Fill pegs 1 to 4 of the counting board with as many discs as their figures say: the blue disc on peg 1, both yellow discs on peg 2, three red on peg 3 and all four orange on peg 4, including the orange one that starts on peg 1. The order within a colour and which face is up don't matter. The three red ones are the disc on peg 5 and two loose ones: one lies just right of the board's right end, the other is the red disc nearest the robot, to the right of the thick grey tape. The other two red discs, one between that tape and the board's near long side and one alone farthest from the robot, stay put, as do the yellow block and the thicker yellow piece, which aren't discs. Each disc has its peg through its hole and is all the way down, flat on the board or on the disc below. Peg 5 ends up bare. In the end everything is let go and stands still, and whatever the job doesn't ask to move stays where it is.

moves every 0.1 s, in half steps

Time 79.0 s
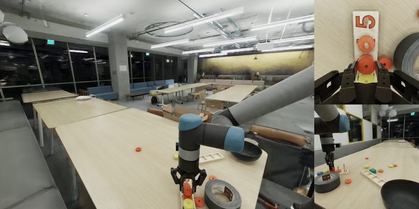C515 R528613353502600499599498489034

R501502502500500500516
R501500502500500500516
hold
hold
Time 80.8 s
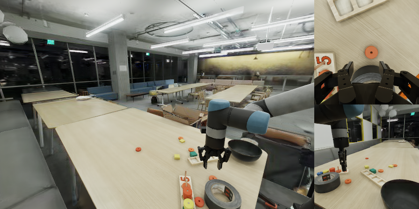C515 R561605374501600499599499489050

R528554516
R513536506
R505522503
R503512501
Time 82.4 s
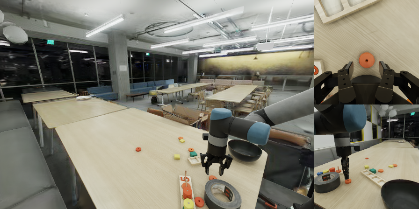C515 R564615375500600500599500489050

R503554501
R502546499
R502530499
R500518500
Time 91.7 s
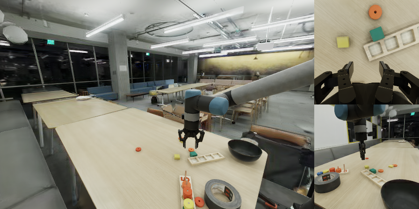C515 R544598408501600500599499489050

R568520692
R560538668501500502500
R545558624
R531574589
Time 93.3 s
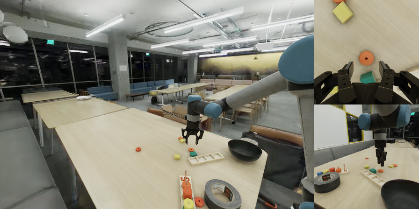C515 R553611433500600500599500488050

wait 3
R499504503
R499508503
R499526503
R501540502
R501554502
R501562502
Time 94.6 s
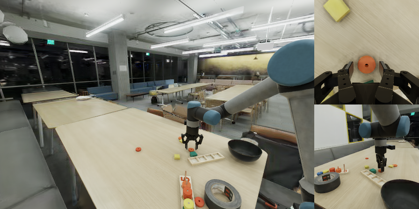C515 R553621434500600500599500489050

R500510500
R500506500
hold
hold
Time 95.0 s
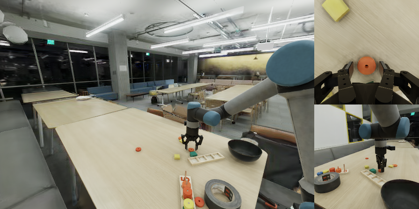C515 R553622434500600500599500489050

hold
hold
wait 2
R500500500500500500460
R500500500500500500460
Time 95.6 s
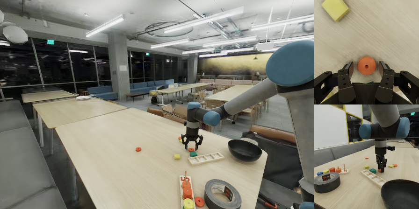C515 R553622434500600500599500489050

R500500500500500500460
R500498500
R500498500500500500460
R502496499500500500466
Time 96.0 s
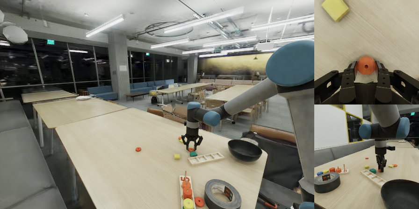C515 R553622434500600500599500489034

R502482499500500500466
R502468499500500500466
R497430491
R494396483
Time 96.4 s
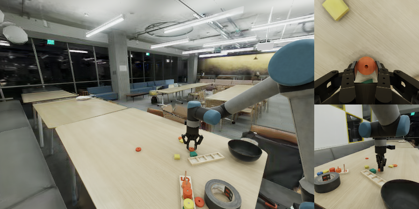C515 R553619433501600499599499488034

R482374453
R471362423
R455384378
R444408344
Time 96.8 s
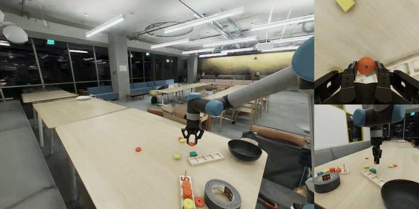C515 R550605425501600499599499488034

R435438315
R430464296
R427480284
R427488280
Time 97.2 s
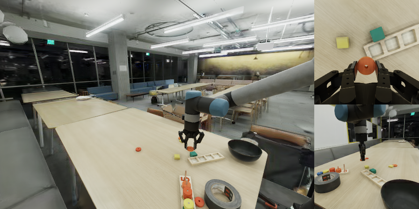C515 R542600402500600500599499488034

R428492282
R431494285
R439498309
R447502334
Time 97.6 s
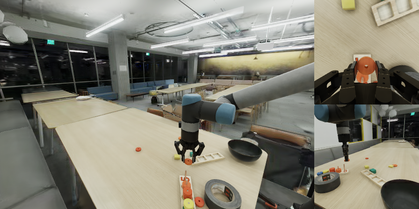C515 R534599379501600500599499488034

R462520378
R474534414
R482540447
R490542470
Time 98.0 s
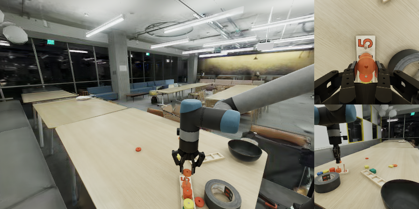C515 R530603365500600500599500488034

R494532483
R497520491
R498512494
R499506496
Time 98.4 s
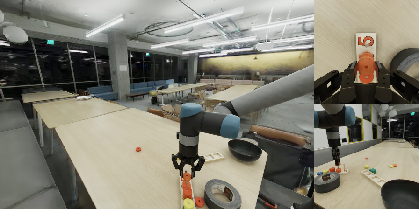C515 R529606363500600500599500488034

hold
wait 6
R500502500
R502504499
R502508499
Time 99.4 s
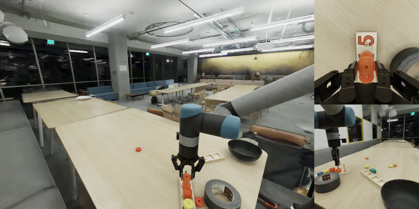C515 R529606363500600500599500489034

R502510499
R502510499499500498490
R500510500
R500508500
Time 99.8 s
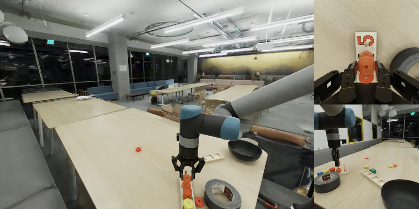C515 R530607363500600500599499489034

R501506502
R501506502499500498490
R501506502
R501506502
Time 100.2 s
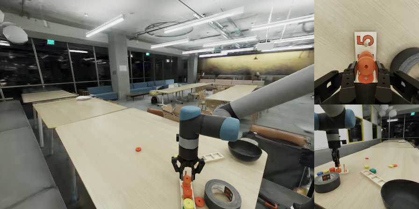C515 R530608363501600499599499489034

R501506502
hold
hold
hold
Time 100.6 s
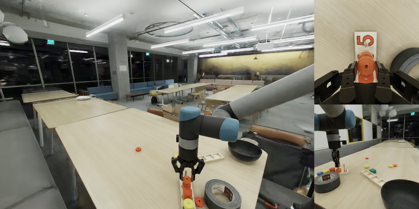C515 R530609363501600499599498489034

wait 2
R501504502
R499508503
R499514503
R499518503
R500520500
R500520500
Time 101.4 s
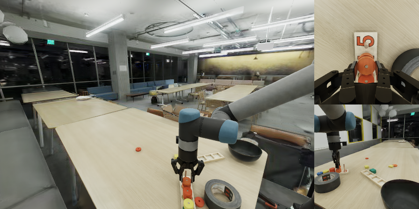C515 R529611363502600499599498489034

R500516500
R500510500
R500506500499500498516
R500504500499500498516
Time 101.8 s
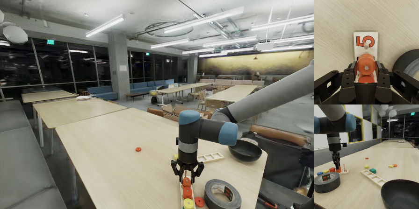C515 R529613363502600499599498489034

R500502500499500498516
R500500500500500500516
R498498501500500500516
hold
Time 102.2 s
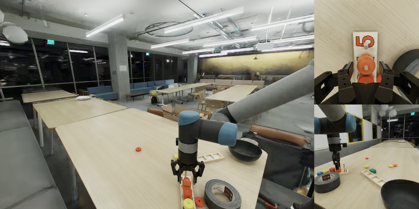C515 R530613363502600499599498489050

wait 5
R500486500
R501472502
R504438518
R505410534
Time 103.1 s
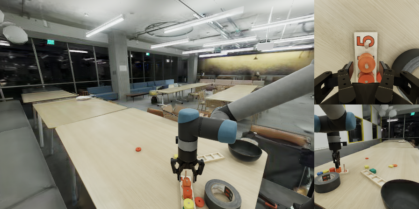C515 R529610363503600499599497489050

R510408568
R514416601
R520440645
R526462681
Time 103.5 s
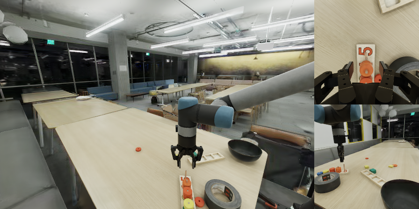C515 R531600374502600499599497489050

R532478713
R535488735501502502500
R538494749
R540498756
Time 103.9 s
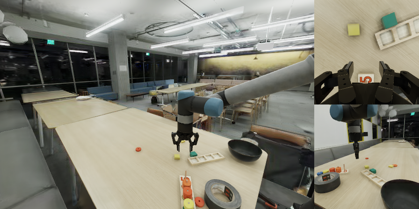C515 R534598401502600499599498489050

R542500760501500502500
R542502760
R542502760
R541502758501500502500
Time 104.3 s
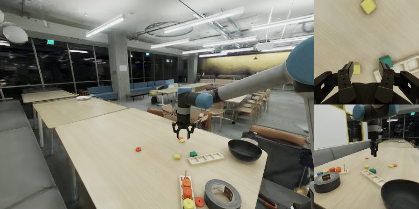C515 R538598428501600499599499489050

R540504742
R537506726
R531524690
R527540659
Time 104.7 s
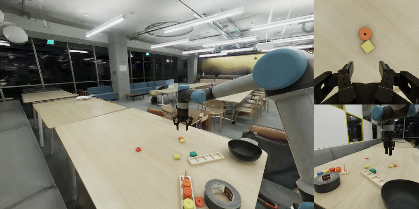C515 R542599459501600500599499489050

R521562615
R516578579
R512574549
R507564527
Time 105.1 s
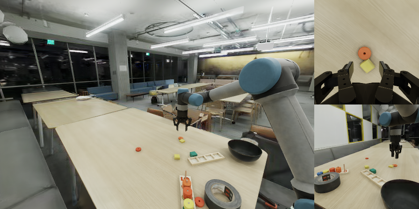C515 R544606470501600500599499489050

R505544515
R504528507
R506518504
R505512503
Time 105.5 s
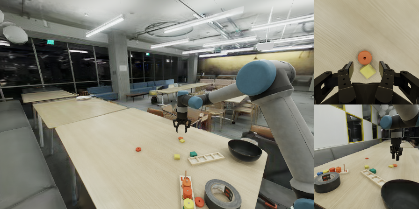C515 R544610471501600500599499489050

R504508501
R504506501
hold
hold
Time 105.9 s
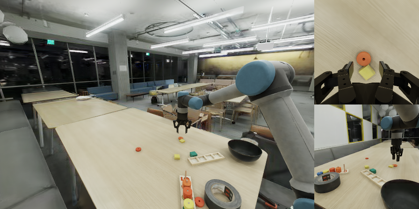C515 R544611471501600500599499488050

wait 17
R496502499
R492508501
R490526501503500501500
R488542502
R490558501
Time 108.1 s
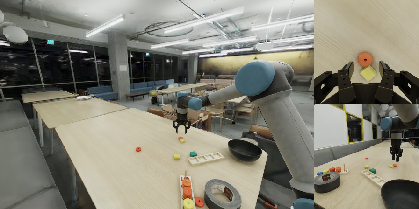C515 R543612471500600500599500488050

R493570498
R497564497
R501556496
R501542496
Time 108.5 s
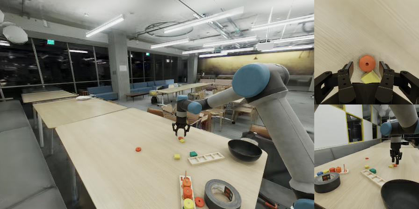C515 R542618472500600501599501488050

R503532495
R503524495
R503518495
R503516495
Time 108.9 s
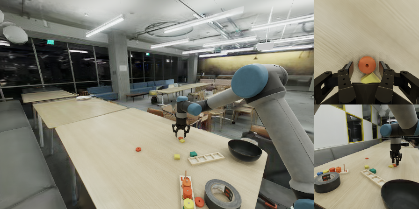C515 R542620472500600501599501488050

R503514495
R503512495
R501510497
R501506497
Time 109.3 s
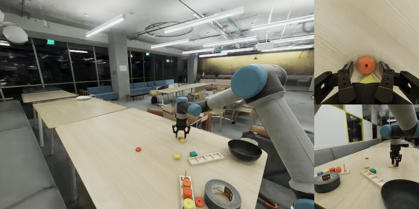C515 R543622471500600501599500488050

hold
hold
hold
R499496503
R499496503
R499496503
R499496503
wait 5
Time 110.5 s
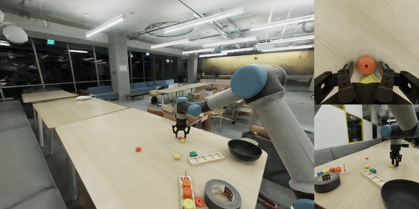C515 R543622471500600500599500488050

hold
hold
R502500499500500500460
R502502499500500500460
R502500499500500500460
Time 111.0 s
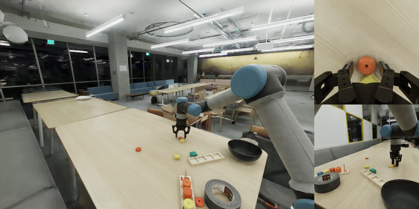C515 R542622471500600501599500488046

hold
R500500500500500500460
R502500499498500501466
R500484500498500501466
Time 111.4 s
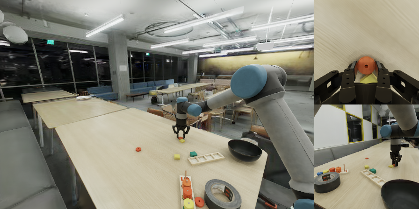C515 R542622471500600501599500489034

R502468499500500500466
R501426496
R499388492
R496368468
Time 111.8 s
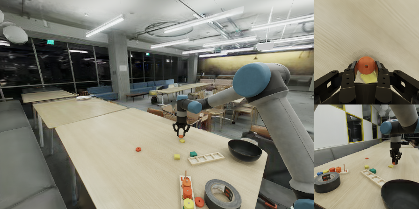C515 R543616470500600500599500489034

R492358444
R485386397
R481416359
R476448312
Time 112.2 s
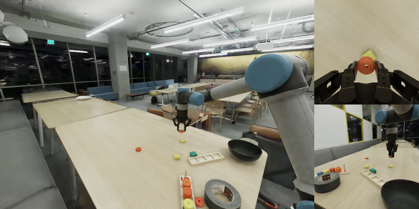C515 R541602460500600500599500488034

R473472277
R471484253
R470492238
R470496232
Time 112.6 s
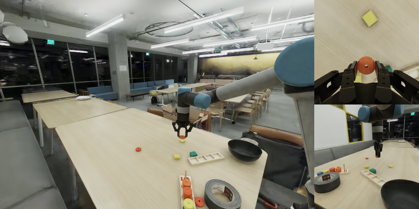C515 R538599436500600500599500488034

R469498228
R469498226
R469498226
R470498238
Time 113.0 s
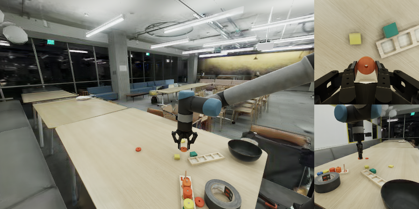C515 R533599399500600500599500488034

R473498252
R478502288
R482504318
R488520367
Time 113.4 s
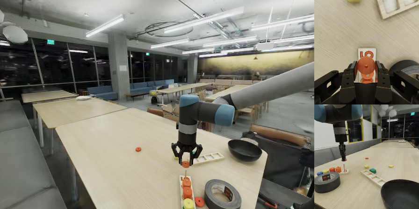C515 R530599372500600500599500488034

R493536408
R496542444
R498544469
R499534484
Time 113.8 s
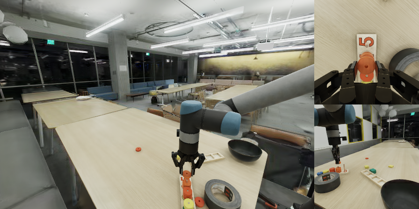C515 R529604364500600500599500488034

R499524492
R501514496
R501508497
R499506498
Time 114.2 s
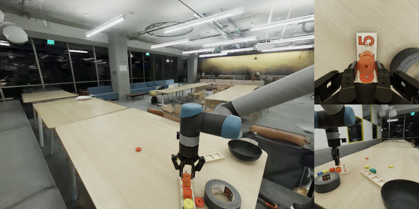C515 R529606363500600501599500488034

R499502498
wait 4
R501500502
R503504501497500499490
R503506501
R503508501
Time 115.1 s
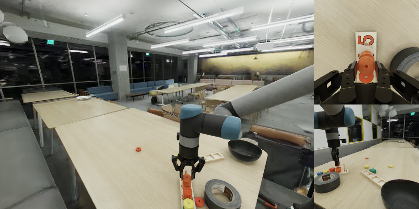C515 R530607363500600500599500489034

R501508502
R501508502
R501508502
R501508502
